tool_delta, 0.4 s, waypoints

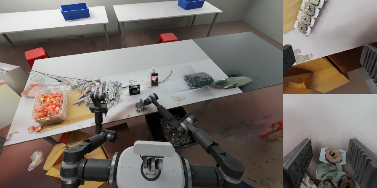R 17 1145 781, -18 86 47, 94 1 35, 42. L -347 1077 623, 1 100 -2, 100 -1 -6, 80. Camera 1163, 1 78 63, 100 -2 0

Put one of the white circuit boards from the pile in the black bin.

R498500504500500500498 L500500500
